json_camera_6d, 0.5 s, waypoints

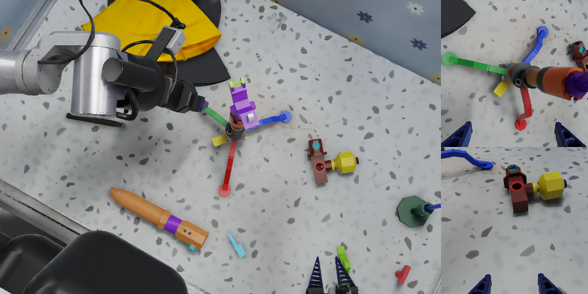R 225 240 1197, -2 -83 56, 100 -3 0, 37. L -56 -92 1080, 47 1 89, 84 32 -44, 65. Camera 1317, 0 -18 -98
{"right": {"position": [0.225, 0.240, 1.197], "rotation": [-0.017, -0.559, -0.829, 1.000, -0.026, -0.003], "gripper": 0.037}, "left": {"position": [-0.056, -0.092, 1.080], "rotation": [0.286, -0.948, -0.142, 0.838, 0.319, -0.443], "gripper": 0.065}}

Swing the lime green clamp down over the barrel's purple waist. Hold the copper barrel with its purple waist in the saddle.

{"right": {"position": [0.285, 0.308, 1.211], "rotation": [-0.047, -0.646, -0.762, 0.994, -0.105, 0.028], "gripper": 0.036}, "left": {"position": [-0.080, -0.079, 1.107], "rotation": [0.072, -0.996, 0.059, 0.902, 0.040, -0.429], "gripper": 0.066}}
